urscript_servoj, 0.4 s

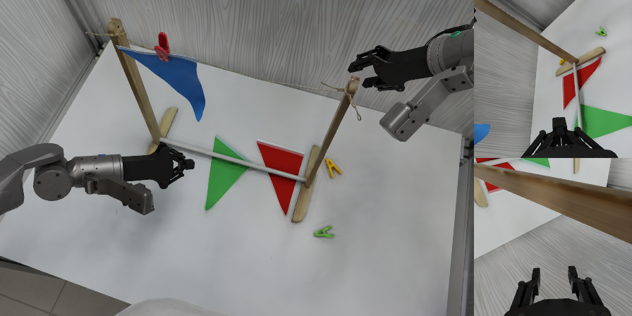R joints 102 31 -102 -60 -2 -51 41, 580 -68 364, 21 59 -78, 5 79 61, 38. L joints -47 91 85 -114 -9 -28 -4, 372 201 216, 50 -78 -38, -69 -10 -72, 0. Camera 134 23 897, 38 13 -92, 31 -95 0
servoj([1.7881, 0.5382, -1.7779, -1.0429, -0.0304, -0.8843, 0.7114]) # right
rq_move(121) # right
servoj([-0.8117, 1.5807, 1.4789, -1.9839, -0.1609, -0.4817, -0.0690]) # left
rq_move(255) # left

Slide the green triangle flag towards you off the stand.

servoj([1.7525, 0.5489, -1.7750, -1.0560, -0.1990, -0.9268, 0.6080]) # right
servoj([-0.8070, 1.5397, 1.4840, -1.9543, -0.2029, -0.4646, -0.1189]) # left
